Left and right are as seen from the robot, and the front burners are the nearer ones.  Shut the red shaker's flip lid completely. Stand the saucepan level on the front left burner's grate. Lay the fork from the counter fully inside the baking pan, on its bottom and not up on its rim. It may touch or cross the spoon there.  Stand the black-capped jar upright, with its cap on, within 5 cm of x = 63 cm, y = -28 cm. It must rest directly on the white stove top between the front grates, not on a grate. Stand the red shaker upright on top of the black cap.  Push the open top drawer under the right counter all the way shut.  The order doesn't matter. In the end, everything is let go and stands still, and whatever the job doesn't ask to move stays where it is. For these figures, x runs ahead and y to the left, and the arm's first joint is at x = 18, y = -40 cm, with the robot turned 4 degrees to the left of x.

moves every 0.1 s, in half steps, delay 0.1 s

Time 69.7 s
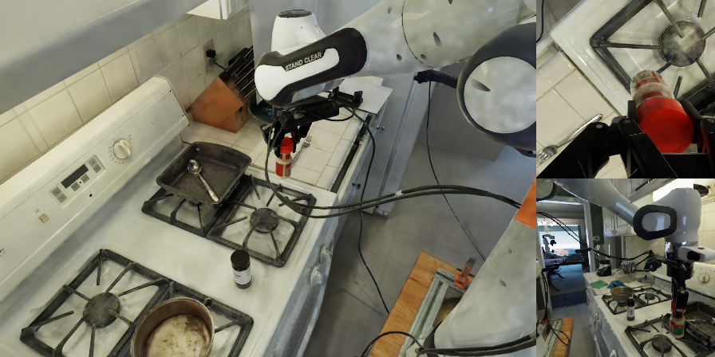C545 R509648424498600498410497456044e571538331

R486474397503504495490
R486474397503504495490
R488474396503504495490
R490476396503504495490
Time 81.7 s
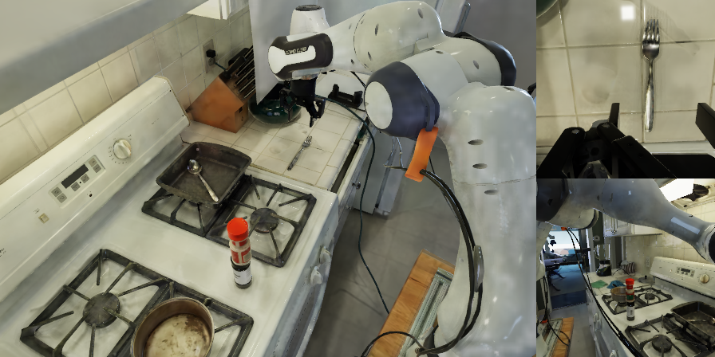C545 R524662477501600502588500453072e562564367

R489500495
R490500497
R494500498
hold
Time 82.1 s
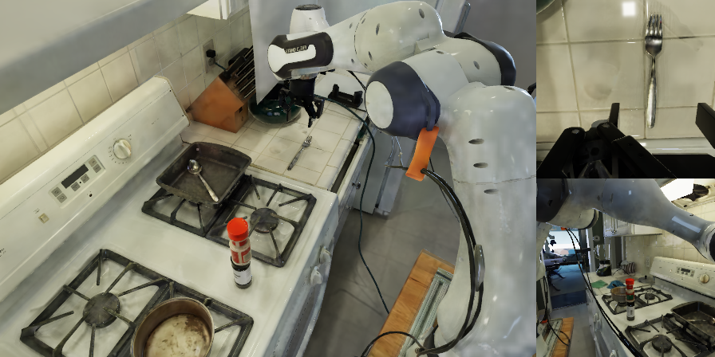C545 R522662477500600500588500452072e562565367

hold
hold
hold
hold
R503518497501500498464
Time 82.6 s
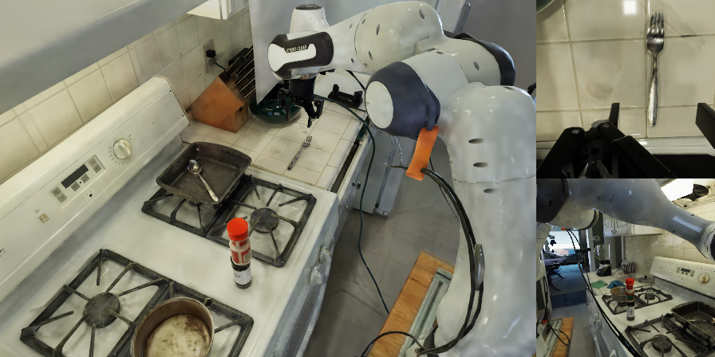C545 R522662477499600500588501452072e562565367

R505538495501498498464
R508556494501498498466
R510568494502498499476
R510572494502498501485
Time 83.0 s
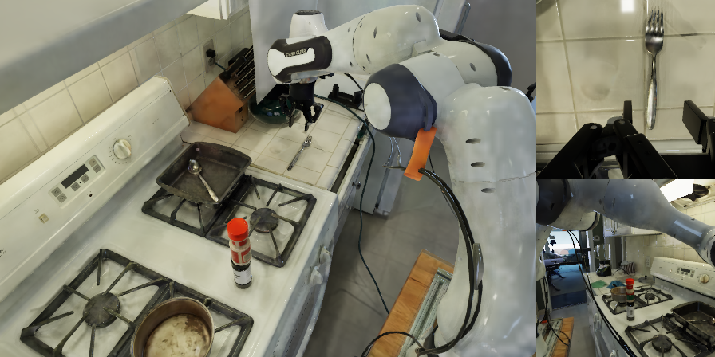C545 R523667476500600498588499453047e562566368

R512572493504498501494
R510568494
R510564494
R505556495
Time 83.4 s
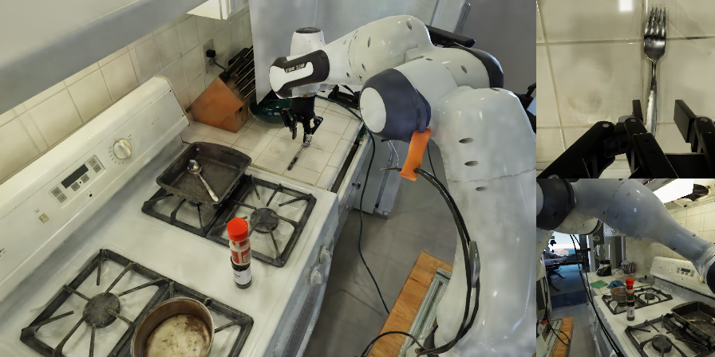C545 R524678475500600498589499453036e561569370

R503552495
R503546497
R501544498
R501542498
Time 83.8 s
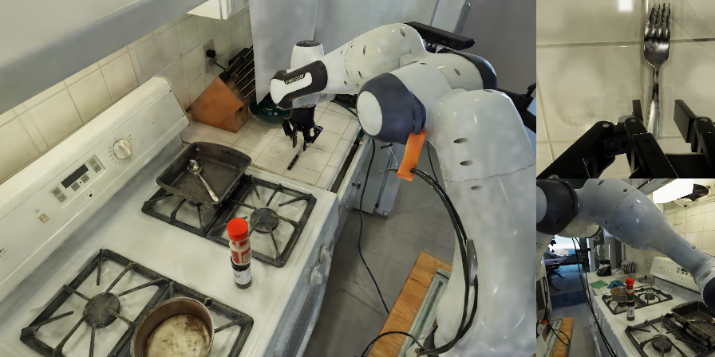C545 R524686475500600498589499454036e561572372

R500542500
R500530500
R502518501
R502508501504498501464
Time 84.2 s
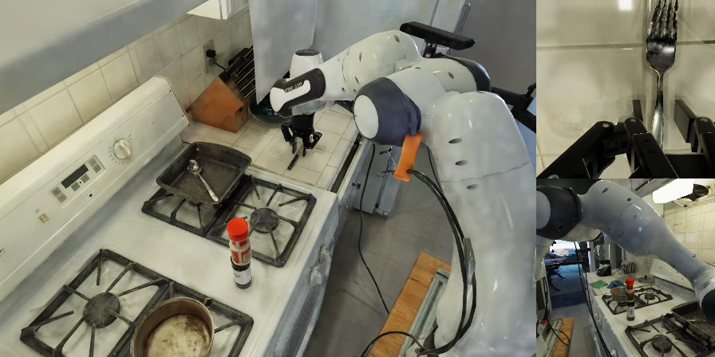C545 R525691474500600498589499454036e560574373

R499500502504498501464
R499500502504498501467
R502500501504498501476
R502500499504500501485
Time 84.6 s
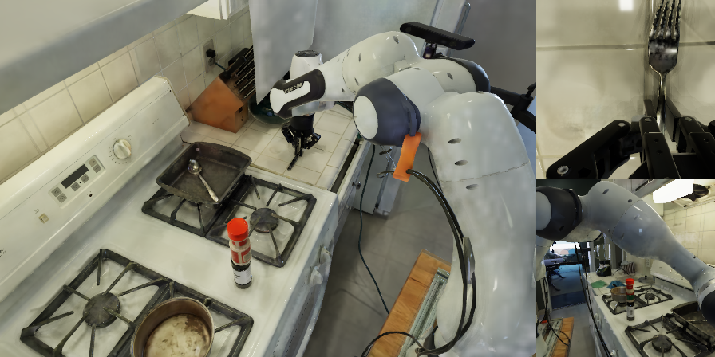C545 R524692475500600499589499454010e560574373

R503502497502500501490
R503502495502500501490
R504502493500500500490
R503500495
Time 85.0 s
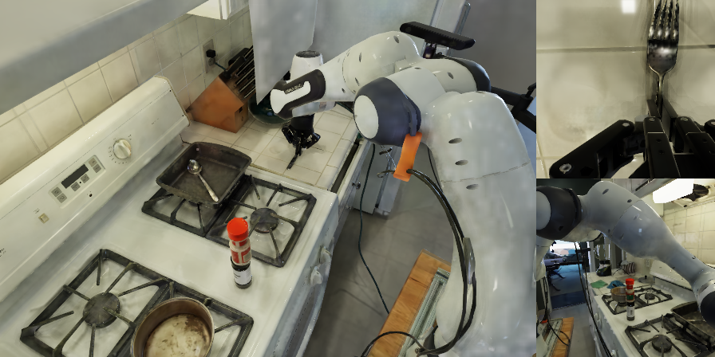C545 R524692475499600500589500454010e560574373

R503500495
R503502495
R502502494
R502478494
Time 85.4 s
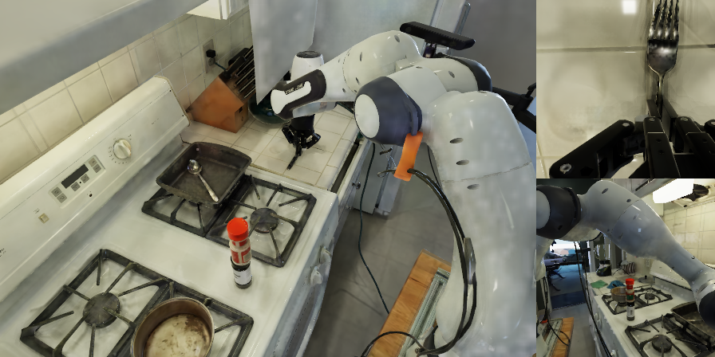C545 R524692475499600500589501454010e561574373

R501454496
R501426496
R501402498
R499386498
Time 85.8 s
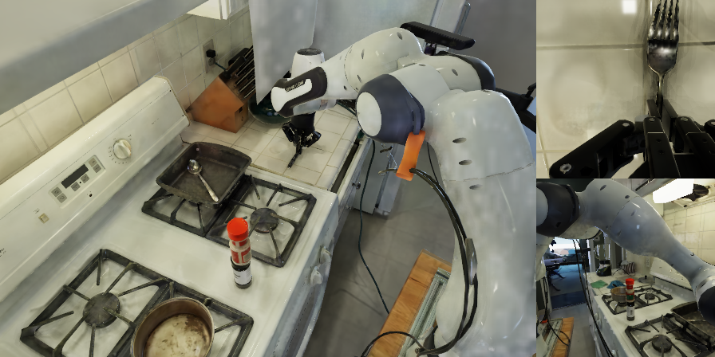C545 R524688475499600500589501454010e561572372

R499382496
R485392488499504498490
R472402480499510496490
R450426470499516496490
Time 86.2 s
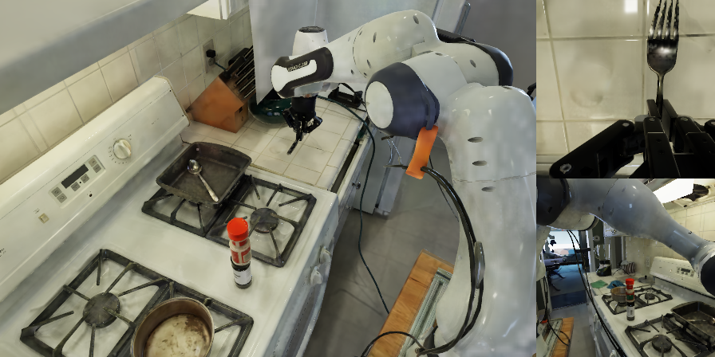C545 R523673474498600500589502454010e562566368

R433448462500522494490
R425466456500526494490
R421478455500528494490
R423482455500530494490
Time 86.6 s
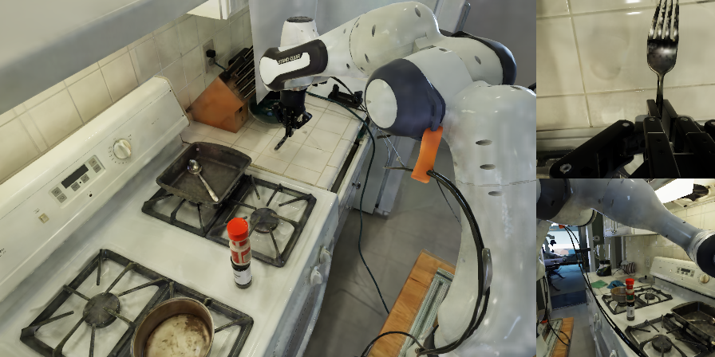C545 R511667468497600499584502446010e560563364

R426482458500530494490
R428480460502530494490
R428478460502530494490
R426478460502530494490
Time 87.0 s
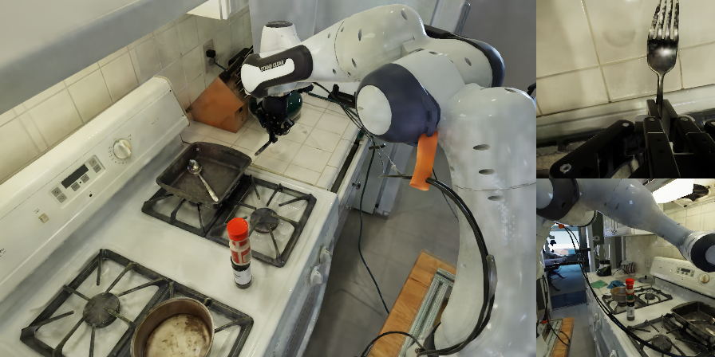C545 R499667461497600499577501437010e555562361

R426478460502530494490
R425478462502530494490
R423478463502530494490
R422478465502530494490
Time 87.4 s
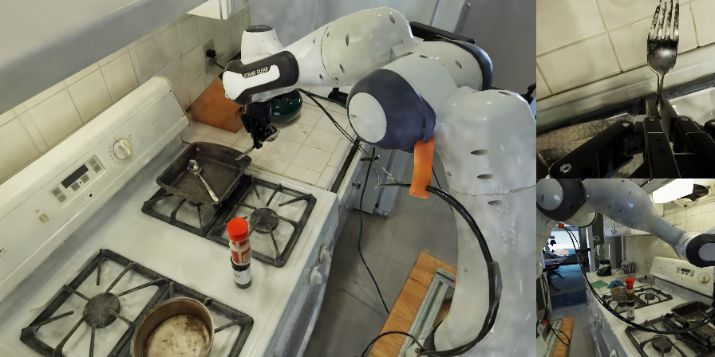C545 R489667454497600498570501429010e552562359

R420476467502530494490
R419478469503530495490
R417480470503530495490
R416482472503530495490
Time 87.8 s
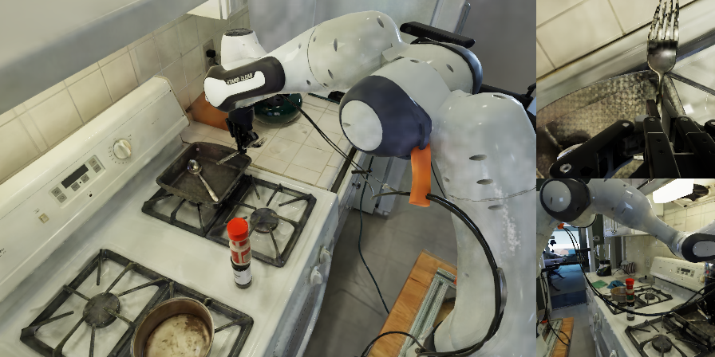C545 R477666447497600498561500421010e548562356

R417484476502528492490
R438488490502522492490
R443492497504522493490
R450494501503520495490
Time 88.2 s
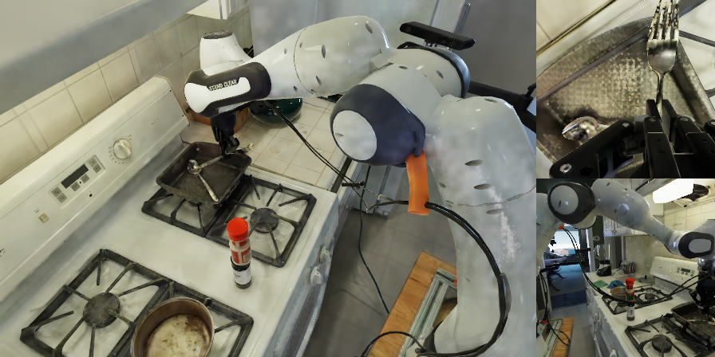C545 R467665440498600498553500415010e544563354

R452492502503520495490
R454492500503518495490
R458490501503516495490
R462490503503514495490
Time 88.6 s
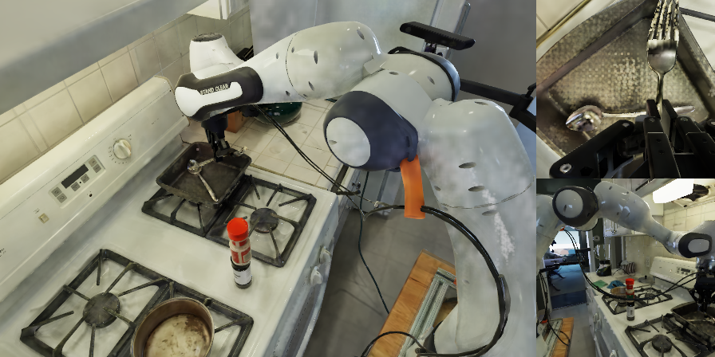C545 R461665438497600498547500412010e542565353

R465490505504512493490
R469490506504512493490
R469490506503512495490
R471492507503512495490
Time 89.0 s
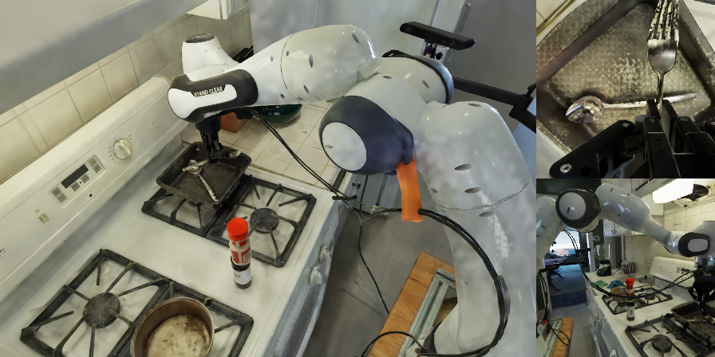C545 R458665436498600498544499410010e540566353

R475492510503510495490
R480492511503508495490
R484492512503508495490
R486492513503508495490
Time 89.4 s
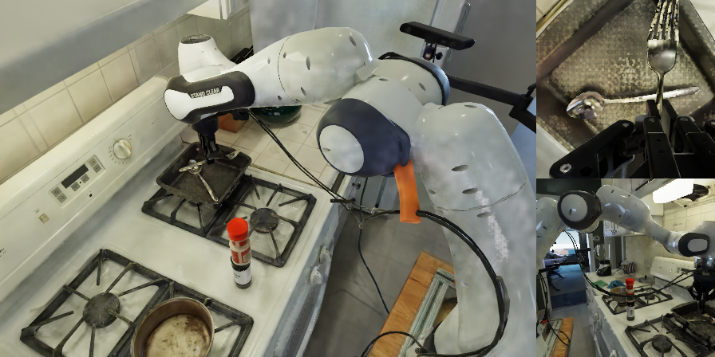C545 R456665436497600498543499410010e539567353

R486490513503508495490
R486490513503506495490
R486490515505504495490
R486488515505504497490
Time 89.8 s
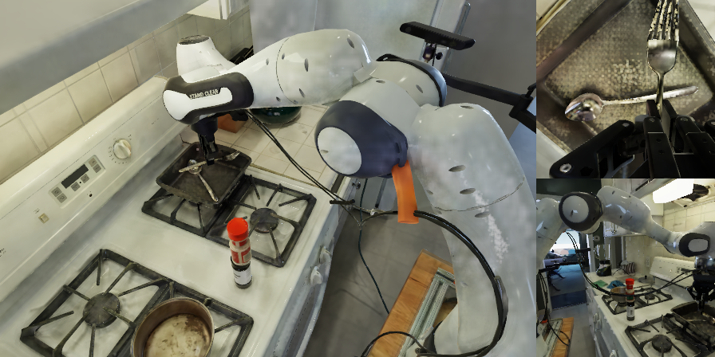C545 R456665435499600498541498409010e539568353

R490486514
R493486511
R498490508
R501496502
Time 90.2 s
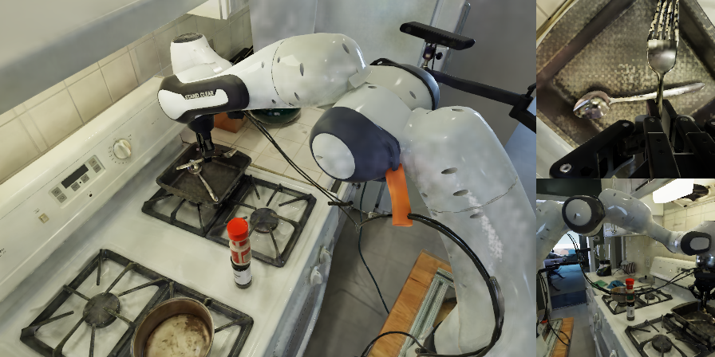C545 R454664437500600499539499408010e537570354

hold
R503502497
R503502497
hold
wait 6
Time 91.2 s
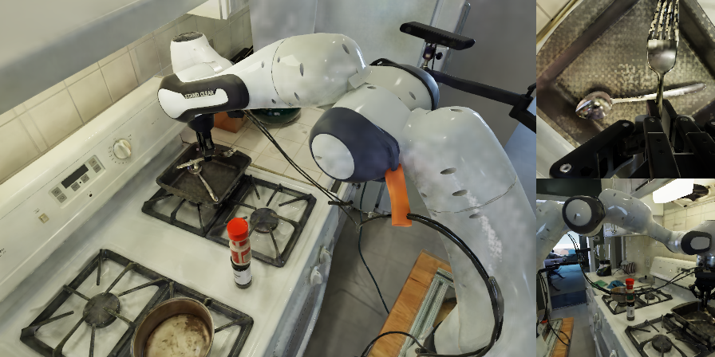C545 R454664437500600500539499408010e537570354

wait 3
R497526503500498500490
R494556509500496500490
R493560513
R488570515
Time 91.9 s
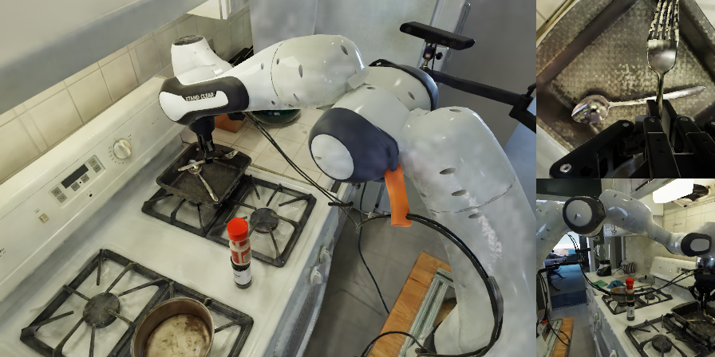C545 R455667437501600499539499408010e537571354

R487572517501494502490
R487568517501494502490
R488562515501494504490
R488556515501496504490
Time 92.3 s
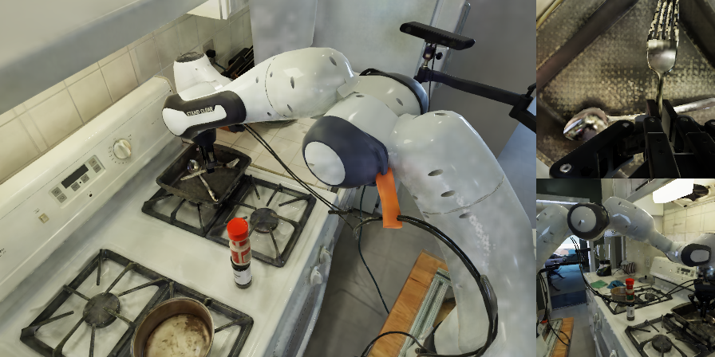C545 R455677437502600499540498408010e535575356

R488552513501496504490
R489544512
R489536512
R489524510
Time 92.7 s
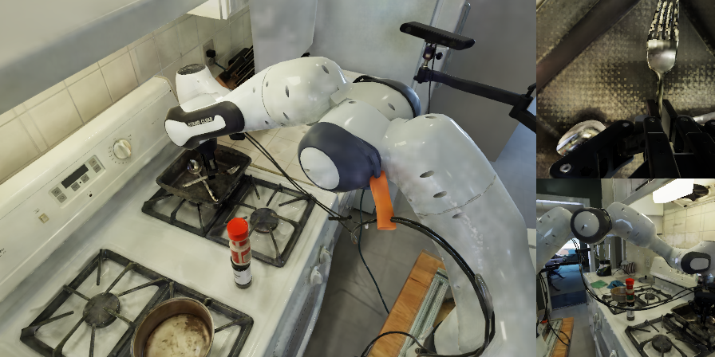C545 R455683438502600499540499408010e534578357

R489514510
R489510510501496504516
R489508510501496504516
R489508510501496504516
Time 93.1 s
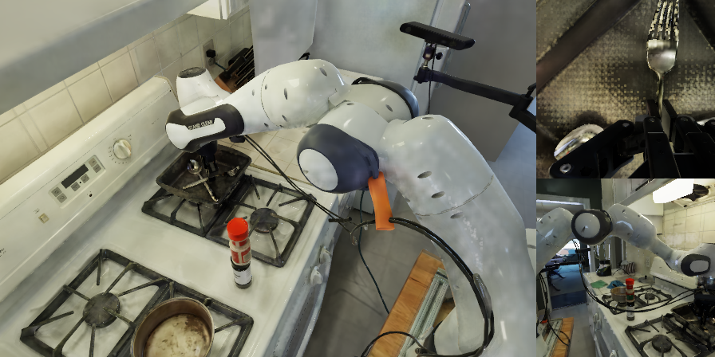C545 R455685438502600500540499408014e534579357

R492508508499496504508
R494506507
R496504507
R495502505
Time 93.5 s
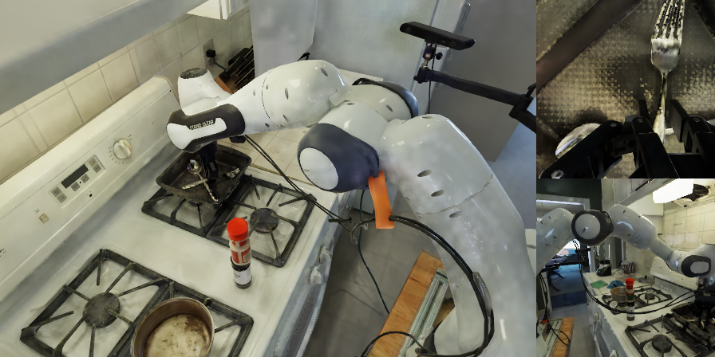C545 R454686439500600499541499409026e534579358

R495500503
hold
hold
hold
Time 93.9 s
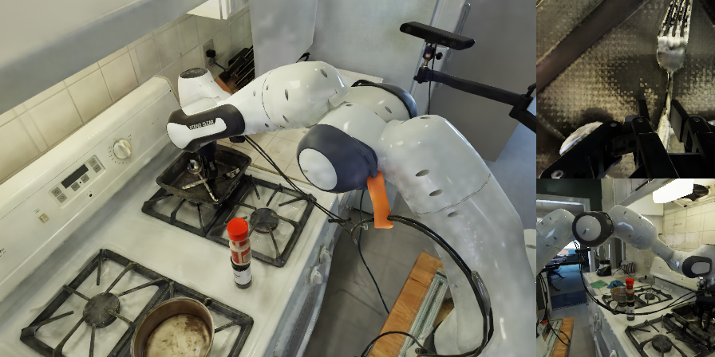C545 R453686439499600500542500409026e534580358

R502476499
R503450497
R509426496
R518406494498504499500
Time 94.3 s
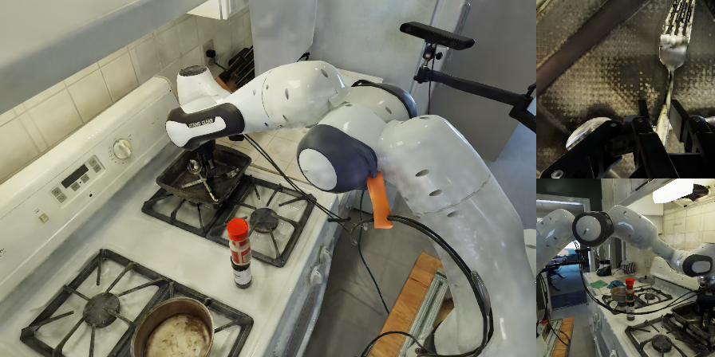C545 R452684440499600500542501409026e534580358

R545410493496508501474
R570420493493512504474
R596452490492518508477
R610478483489520512486
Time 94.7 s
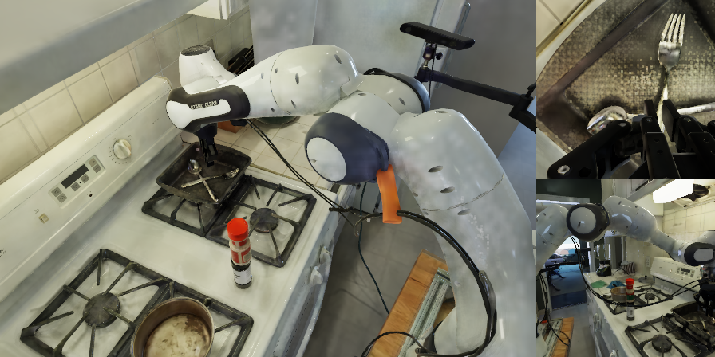C545 R456672444497600501539502408009e538574357

R613494478490522516495
R612500474489522518500
R609500471491520518500
R607498470491520518500
